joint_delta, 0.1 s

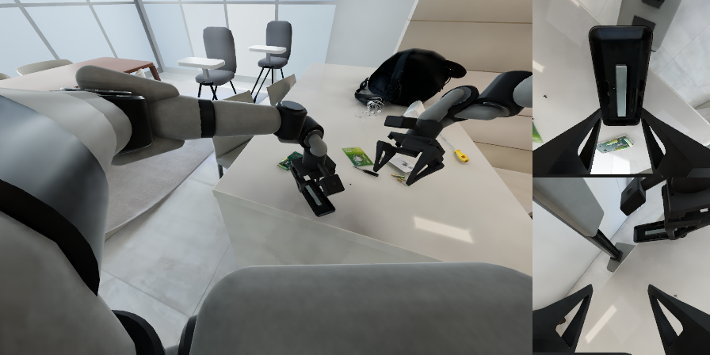R joints -100 53 -114 -69 60 -25 -95, 376 -253 152, -47 52 -72, 88 33 -34, 84. L joints -73 24 -76 -102 -17 -3 -75, 423 -72 61, 0 -5 -100, -29 95 -5, 58. Torso joints 640. Base. Camera 63 61 459, 71 -1 -71, -2 -100 0

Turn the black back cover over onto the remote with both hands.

R498494515486543528502501 L492547522456529514530494 B500500500
